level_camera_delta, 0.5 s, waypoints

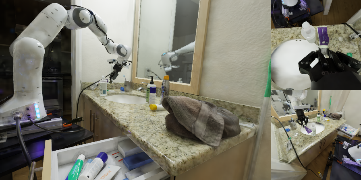R -213 101 1157, -41 88 -23, -46 1 89, 28. Camera 208, 1 14 99, 100 -6 0

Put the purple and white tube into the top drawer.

R490403481501501501472
